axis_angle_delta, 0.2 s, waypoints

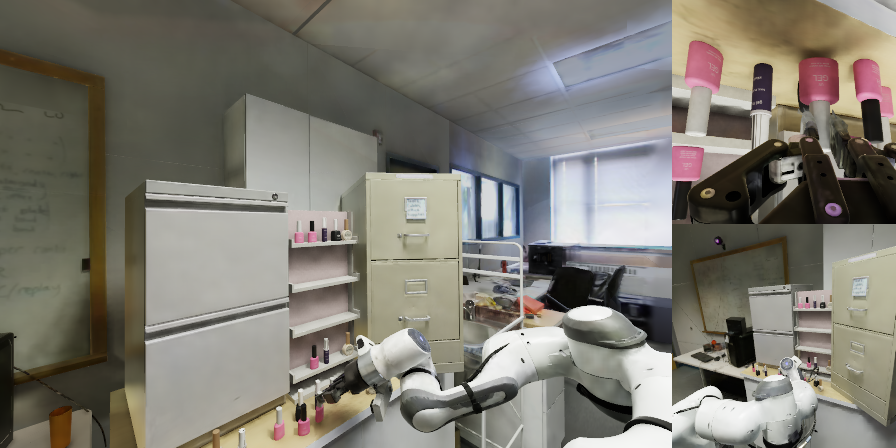R 678 -9 72, 70 38 -60, -47 88 1, 16. Camera 35 452 573, 77 -63 1, -63 -77 -1

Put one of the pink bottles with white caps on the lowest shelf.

position: -0.4 -0.6 6.9; rotation: -0.20 0.20 -0.96 4.5; gripper: 0.0
